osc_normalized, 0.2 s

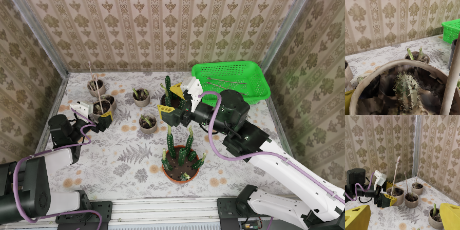R 249 -15 393, 52 85 -5, 85 -52 1, 69. L 367 262 166, 86 -48 -17, -48 -87 5, 82. Camera -91 -12 840, 54 -3 -84, -3 -100 2

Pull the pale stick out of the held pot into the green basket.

[0.000, 0.000, 0.000, 0.000, 0.000, 0.000, -0.50, -0.044, -0.139, 0.056, 0.002, -0.004, -0.153, -0.53]
